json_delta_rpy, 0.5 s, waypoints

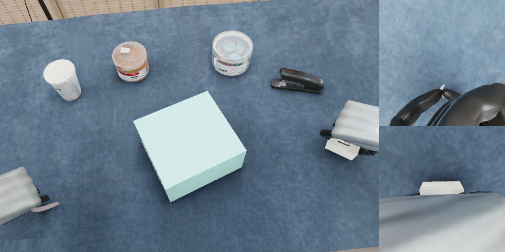R 402 -323 38, 0 -1 -100, 57 82 0, 53, tips -13 86 127, -25 129 146, -31 82 98, -43 82 79, -60 84 69. L 309 351 18, 1 0 -100, 59 -80 0, 0, tips -3 91 110, 16 100 146, 20 80 97, 33 81 78, 48 86 68. Camera 131 16 633, 49 -1 -87, -6 -100 -2

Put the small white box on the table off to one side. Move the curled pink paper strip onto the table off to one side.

{"right": {"position": {"x": -1.4, "y": -1.0, "z": -18.1}, "rotation": {"roll": 0.1, "pitch": 0.4, "yaw": -0.1}, "grip": 0.78, "thumb": {"thumb_x": -0.4, "thumb_y": -1.4, "thumb_z": 1.7}, "index": {"index_x": 0.3, "index_y": 3.6, "index_z": 0.3}}, "left": {"position": {"x": -2.5, "y": 0.3, "z": -13.7}, "rotation": {"roll": 0.0, "pitch": 0.4, "yaw": 0.0}, "grip": 0.23, "thumb": {"thumb_x": 0.4, "thumb_y": -0.3, "thumb_z": 2.1}, "index": {"index_x": 0.0, "index_y": 1.9, "index_z": 1.1}}}
